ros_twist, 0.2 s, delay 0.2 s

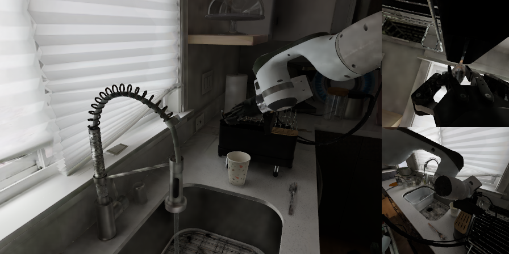R 624 -412 217, 85 -12 -50, -1 97 -25, 32. Camera 321 529 557, 41 -84 -36, -90 -44 0

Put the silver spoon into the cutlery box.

twist: {linear: {x: -0.001, y: 0.001, z: 0.002}, angular: {x: 0.00, y: 0.00, z: 0.00}}
gripper: {position: 0.000}
